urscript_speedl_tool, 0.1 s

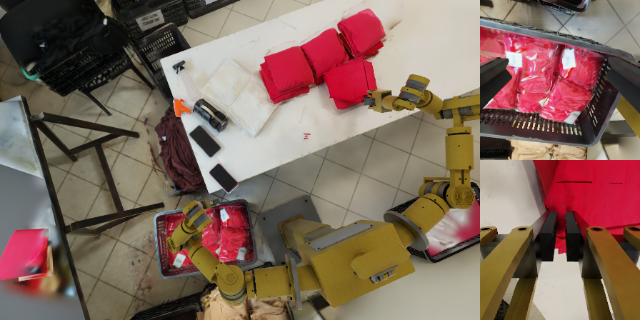R 584 1204 495, 10 90 43, -18 -41 90, 9. L -180 1405 -6, 4 100 0, 93 -3 37, 91. Camera 1378, -1 99 17, 100 1 0

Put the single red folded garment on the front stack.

speedl(in_tool([0.000, 0.000, 0.000, 0.00, 0.00, 0.00]), a=5) # right
rq_move(166) # right
speedl(in_tool([0.000, 0.000, 0.000, 0.00, 0.00, 0.00]), a=5) # left
rq_move(0) # left
